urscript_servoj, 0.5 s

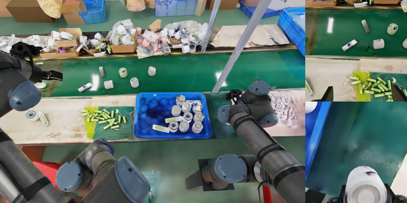R joints -91 -71 -142 -57 90 -22, 287 -489 93, 0 0 -100, 35 -94 0, 57. L joints -44 -52 -110 -86 70 41, 370 413 426, 48 1 -88, 2 -100 0, 87. Camera -98 -22 975, 51 -1 -86, -5 -100 -2
servoj([-1.5876, -1.2335, -2.4793, -0.9987, 1.5723, -0.3777]) # right
rq_move(88) # right
servoj([-0.7650, -0.9129, -1.9276, -1.4981, 1.2273, 0.7188]) # left
rq_move(0) # left

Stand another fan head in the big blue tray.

servoj([-1.5876, -1.2019, -2.4464, -1.0628, 1.5723, -0.3776]) # right
rq_move(143) # right
